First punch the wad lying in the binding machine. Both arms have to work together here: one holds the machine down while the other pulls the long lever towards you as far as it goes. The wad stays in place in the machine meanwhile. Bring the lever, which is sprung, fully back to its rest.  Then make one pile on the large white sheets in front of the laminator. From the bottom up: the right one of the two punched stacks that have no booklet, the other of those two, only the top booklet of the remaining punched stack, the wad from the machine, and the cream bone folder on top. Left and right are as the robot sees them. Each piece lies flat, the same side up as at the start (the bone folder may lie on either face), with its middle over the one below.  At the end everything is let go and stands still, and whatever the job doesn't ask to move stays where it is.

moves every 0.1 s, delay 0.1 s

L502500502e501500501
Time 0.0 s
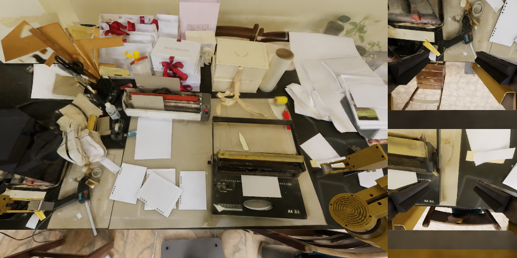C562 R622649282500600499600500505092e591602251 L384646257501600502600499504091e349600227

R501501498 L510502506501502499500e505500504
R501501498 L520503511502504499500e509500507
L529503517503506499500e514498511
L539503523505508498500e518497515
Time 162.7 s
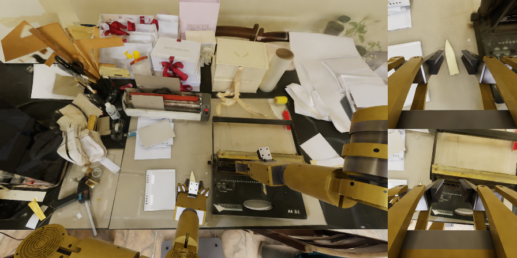C562 R546637289496593538600501508035e609578262 L504673281509585552599499485040e430603235

L500502501
L500502500
L500503500
L500503500
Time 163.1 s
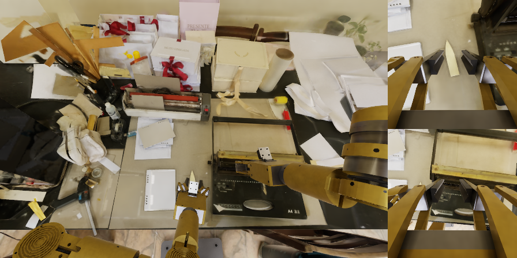C562 R546637289496593538600501508035e609578262 L505673281509585552599499484040e430602236

L500503501e499495504
L500502500e499494505
L499499502
hold
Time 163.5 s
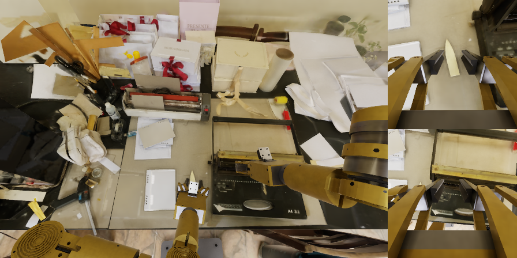C562 R546637289496593538600501508035e609578262 L504674282509585552599499485040e429601237

hold
hold
L500501501
L499501501
L499501501
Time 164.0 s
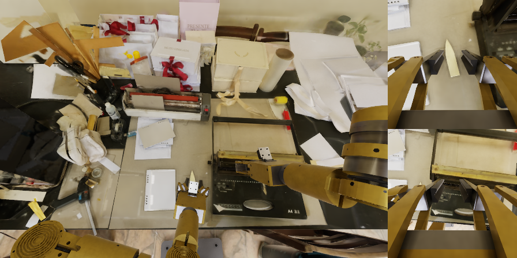C562 R546637289496593538600501508035e609578262 L504674282509585552599499485040e429601237

L499502502
L499502502
L499502501
L499503500
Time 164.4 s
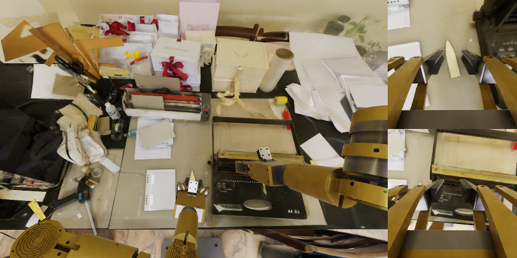C562 R546637289496593538600501508035e609578262 L504674282509585552599499485040e429601237

L500503500e499495504
L500502500e499494504
L499500502
L500502501
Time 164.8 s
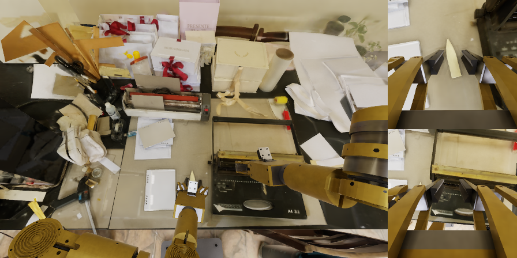C562 R546637289496593538600501508035e609578262 L504676282509585552599499485040e429600238

L500503500
hold
L500502500
L500500500
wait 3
L500500500500500500495
L500500500500500500495
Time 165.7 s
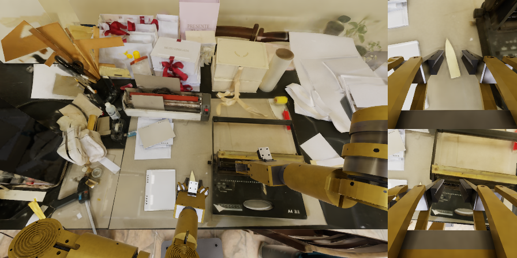C562 R546637289496593538600501508035e609578262 L504676282509585552599499484041e429600238

L500500499500500500494
L500500499500500500494
L500500499500500500494
L500500499500500500494
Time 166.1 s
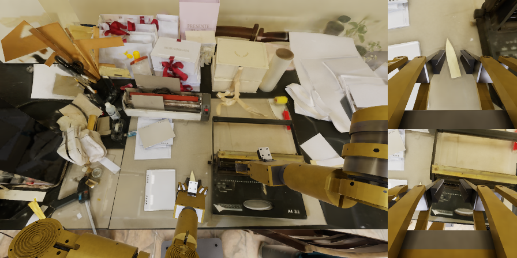C562 R546637289496593538600501508035e609578262 L504676282509585552599499484033e429600238

L500500500500500500494
L500500500500500500494
L500500500500500500494
L500500499500500500494
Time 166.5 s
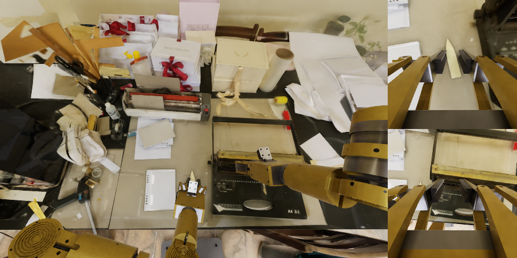C562 R546637289496593538600501508035e609578262 L504675282509585552599499484027e429600238

L500500499500500500494
L500501499500500500494
L500501500500500500494
L501500500500500500495
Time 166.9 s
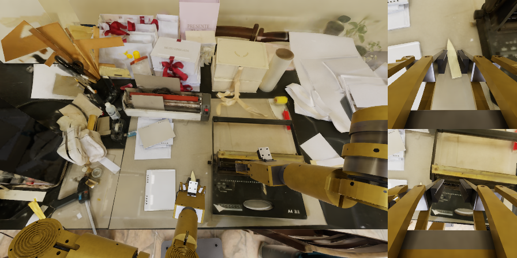C562 R546637289496593538600501508035e609578262 L504675282509585553599499484022e429600238

L501500499500500500495
L500496499500500500507
L500491500
L499483501
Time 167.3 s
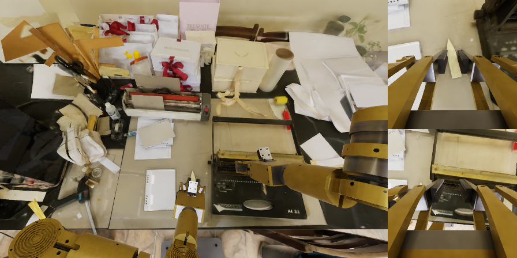C562 R546637289496593538600501508035e609578262 L504675282509585552599499485022e429599238

L497477502e498485510
L497472504e498482511
L496468506
L499480503
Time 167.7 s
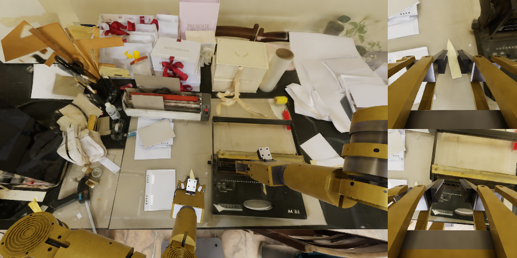C562 R546637289496593538600501508035e609578262 L502666282508585552599500485022e428595241

L501493502
hold
hold
L499500504e498501501
L498499516499500499500e493503502
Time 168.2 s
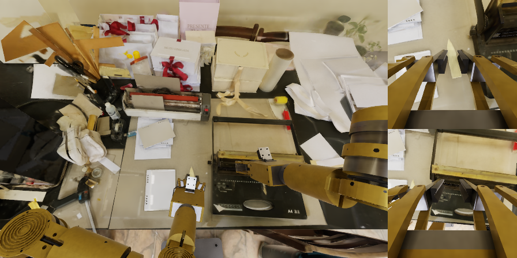C562 R546637289496593538600501508035e609578262 L502663283509585552599499484022e428593242

L495498532498500498500e487506503
L487499547498499497500e481509504
L477501558e477511504
L465504567e474512503
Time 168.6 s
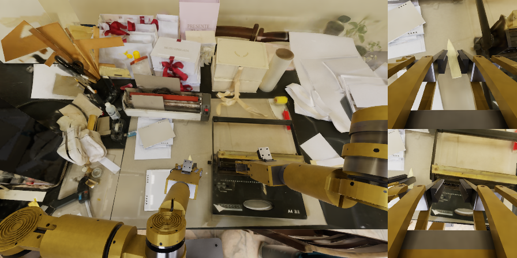C562 R546637289496593538600501508035e609578262 L499661298512585551598497482022e422595243

L455507569e473513502
L445511566500498500500e471514501
L440514558501498501500e472513500
L442516547e477511499
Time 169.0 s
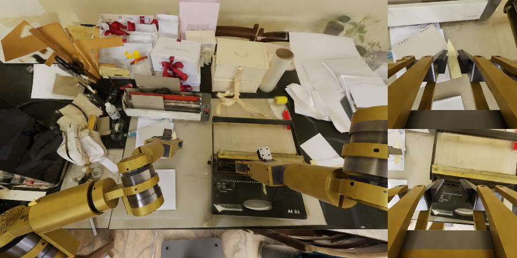C562 R546637289496593538600501508035e609578262 L480663325512585552598497482022e413600244

L452514534500498502500e483508499
L469510520e491504499
L487504508e497502500
L497501501
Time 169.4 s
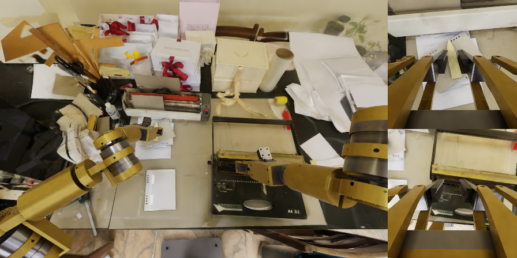C562 R546637289496593538600501508035e609578262 L461668338508585552599500485022e405603243

hold
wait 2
L500504499
L500507499
L500507499
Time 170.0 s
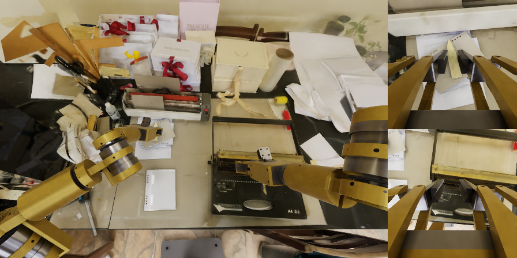C562 R546637289496593538600501508035e609578262 L461669338508585553599499485022e405603243

L500506500
L500503500500500500517
L500501499499500500517
L500500500500500500512
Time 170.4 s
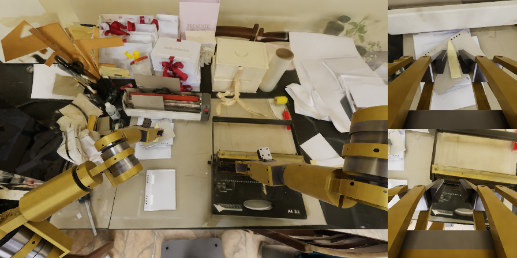C562 R546637289496593538600501508035e609578262 L462671338509585552599499485031e405604242

hold
hold
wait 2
L500495500
L500490500
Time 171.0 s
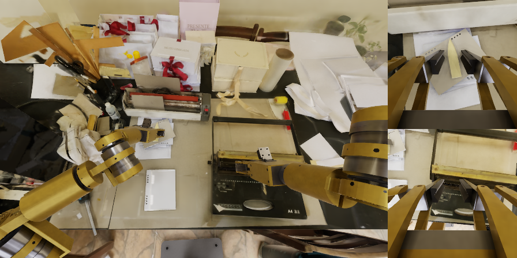C562 R546637289496593538600501508035e609578262 L461671338509585552599499485037e405604242

L500483498
L499477496
L498470491
L498464487
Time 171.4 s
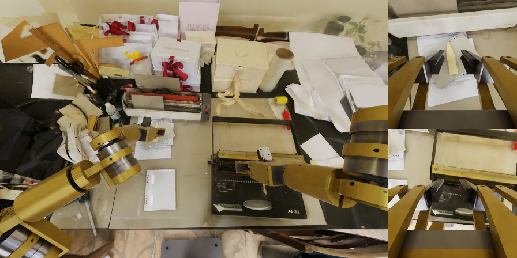C562 R546637289496593538600501508035e609578262 L462664335509585552599500484037e405602243

L497462483
L497462481
L497468479
L497473478
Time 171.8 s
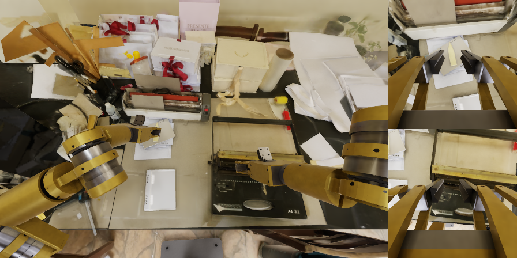C562 R546637289496593538600501508035e609578262 L461649327508585552599500485037e403600245

L498485488
L501494498
hold
hold
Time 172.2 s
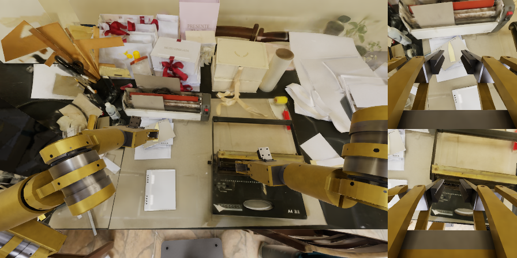C562 R546637289496593538600501508035e609578262 L461643323509585553599499484037e402599246

hold
hold
hold
hold
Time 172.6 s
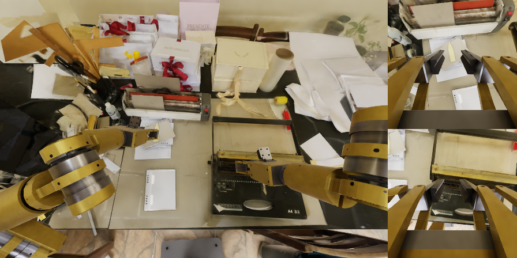C562 R546637289496593538600501508035e609578262 L461643323509585553599499484037e402599246

hold
hold
hold
hold
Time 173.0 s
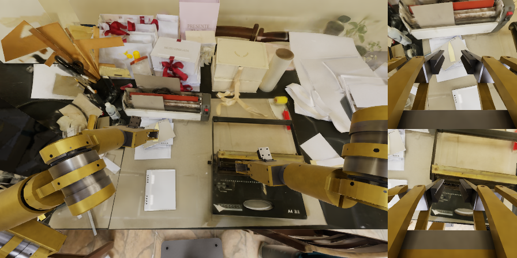C562 R546637289496593538600501508035e609578262 L461643323509585553599499484037e402599246

hold
hold
hold
hold
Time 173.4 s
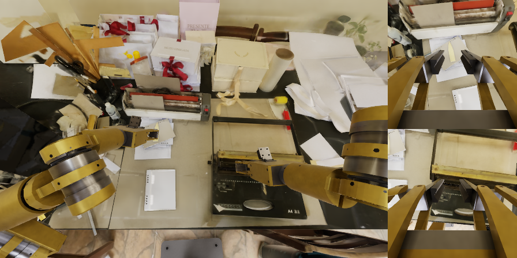C562 R546637289496593538600501508035e609578262 L461643323509585553599499484037e402599246

done
